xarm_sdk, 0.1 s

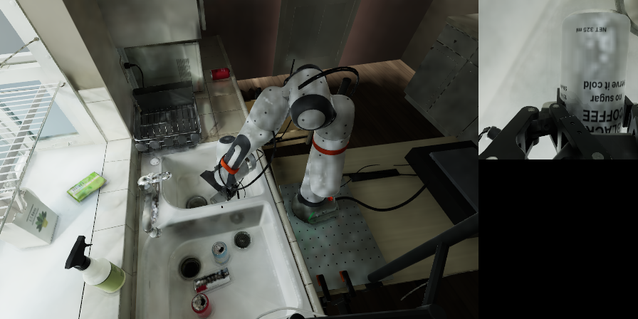R 380 -109 -133, 9 18 -98, 58 -81 -9, 52. Camera 398 486 900, -9 -61 -78, -99 15 0
arm.set_servo_cartesian([380.0, -108.7, -132.7, -174.5, -10.2, 34.6])
arm.set_gripper_position(505)

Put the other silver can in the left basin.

arm.set_servo_cartesian([389.0, -110.9, -98.4, -175.7, -11.0, 40.1])
arm.set_gripper_position(501)
